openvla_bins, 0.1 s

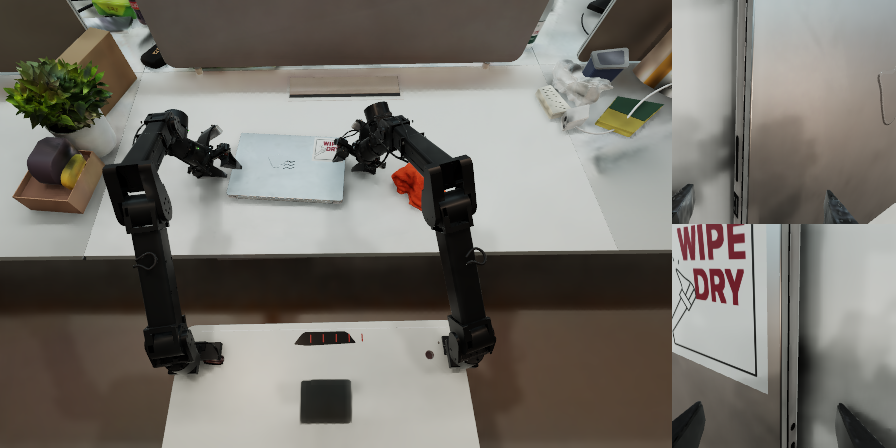R 25 -171 1046, -56 20 80, 81 33 48, 62. L -299 -151 1035, 60 26 76, 80 -25 -55, 62. Camera 871, 0 -47 -88

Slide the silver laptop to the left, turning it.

128 128 128 128 128 128 179 127 128 128 128 128 128 178
